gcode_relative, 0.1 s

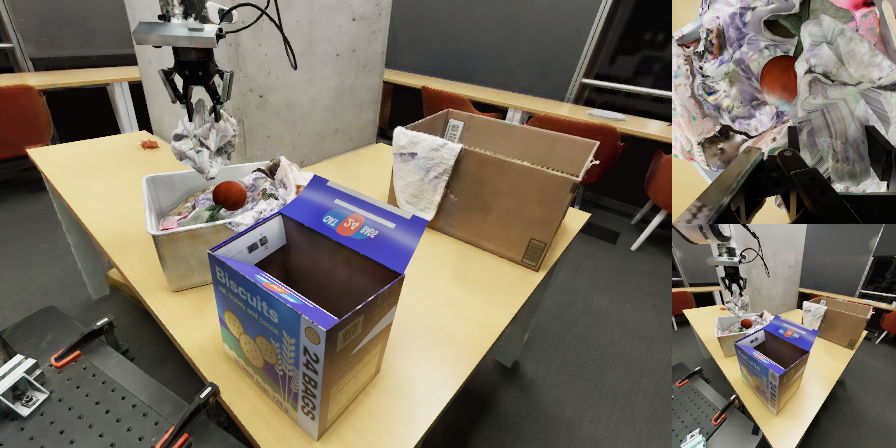R 664 199 338, 4 -1 -100, -52 85 -3, 50. Camera 170 -432 549, 74 44 -52, 54 -84 6

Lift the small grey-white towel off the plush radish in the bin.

G91 G1 X1.5 Y9.2 Z-5.1 A0.0 B0.5 C-0.1 S9.8
